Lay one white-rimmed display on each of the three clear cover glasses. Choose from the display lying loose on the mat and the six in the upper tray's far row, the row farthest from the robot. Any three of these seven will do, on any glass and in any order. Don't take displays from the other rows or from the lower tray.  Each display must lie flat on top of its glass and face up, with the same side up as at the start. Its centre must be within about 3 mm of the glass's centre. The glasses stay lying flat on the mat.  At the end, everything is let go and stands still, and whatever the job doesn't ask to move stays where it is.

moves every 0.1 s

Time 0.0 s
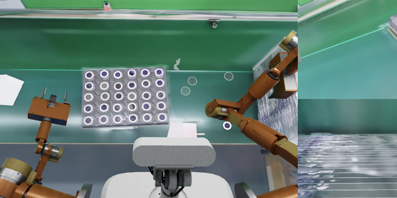C571 R633749347502600499502501600084e587741316 L401775351500536593594532488084e386765201

R497505502501498499460
R493509503501495498460 L499498501
R485520506501489496478 L499498501
R479530510501484494493
R474539511500481492500
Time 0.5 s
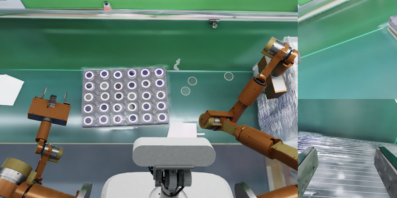C571 R629756350509600502488499599044e582746309 L401775351500536593594532488084e386765201

R471544512501479491500
R474542510502478492500
R479537508502479492500e515534459
R487526505502485494500e527530472
R494517501501490496500
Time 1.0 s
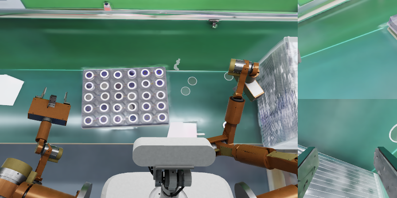C571 R617776355522597511452501588043e582761287 L401775351500536593594532488084e386765201

R497508500501496499500
R499502500e506503499
Re506502501
hold
hold
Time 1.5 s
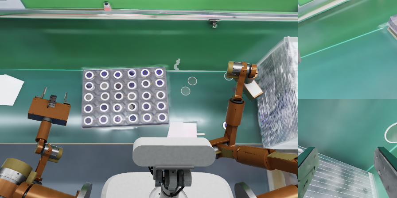C571 R616777357522596514449499586043e585763285 L401775351500536593594532488084e386765201

hold
R492500501500499500500
R485500502500497499500
R469500506501485497500e512508494
R456500509503474496500e519513491
R446501510504468495500
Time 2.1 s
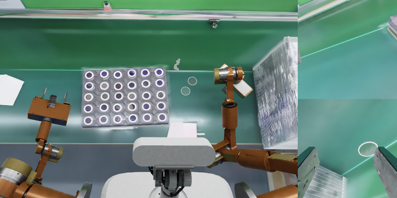C571 R601777359522595523428500570043e588766283 L401775351500536593594532488084e386765201

R437500512505466496500
R433501513506465497500e517508499
R433502514506464497500e527507508
R436503514506464497500
R434502515507465499500
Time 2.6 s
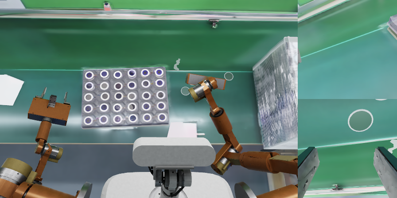C571 R565777367504590543401500510042e595768284 L401775351500536593594532488084e386765201

R434504515507465500500e526498521
R434505516507465500500e531495529
R437507518507465501500
R436509519507465503500
R449515520505471503500
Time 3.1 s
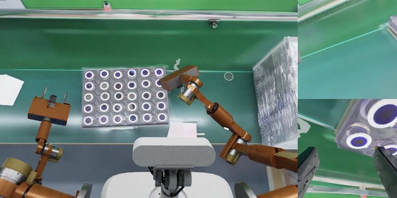C571 R530782376471584546415500447042e605766294 L401775351500536593594532488084e386765201

R461519520504477502500e517488526
R479516515502488501500e513491519
R494512510
R498508506
R499506503
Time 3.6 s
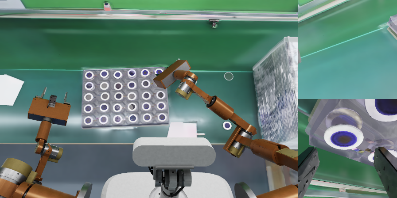C571 R522789382463582544424501435042e609763301 L401775351500536593594532488084e386765201

R499502501
Re503498504
Re503498504
hold
hold
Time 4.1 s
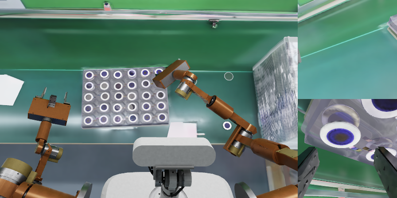C571 R521789382463582543424500435042e609762301 L401775351500536593594532488084e386765201

hold
R498507506
R495514511
R496512509
R497508506
R498506504
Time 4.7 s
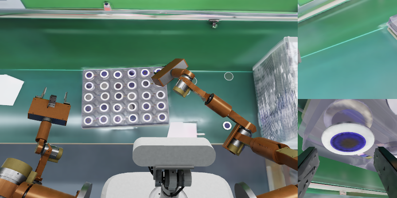C571 R520793386463582544424501435042e608761303 L401775351500536593594532488084e386765201

R499505503
R499502502e504497505
Re504498505
hold
hold
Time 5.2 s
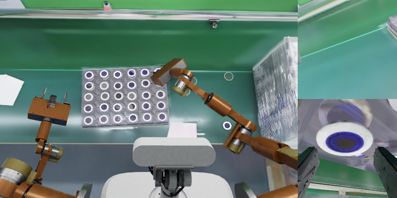C571 R519794387462582544424500435042e609761304 L401775351500536593594532488084e386765201

hold
R500501500
R499503501
R499502501
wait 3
R500501500500500500482
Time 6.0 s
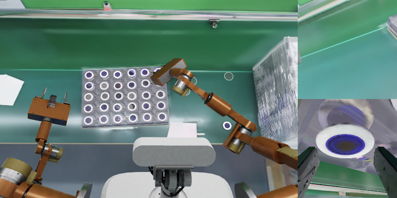C571 R519794387462582544424500435037e609761304 L401775351500536593594532488084e386765201

R500500500500500500482
R500500500500500500493
R500500500500500500493
R500500500500500500493
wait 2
R501495499500501500490
R501489499500502500490
R513483492500510500504
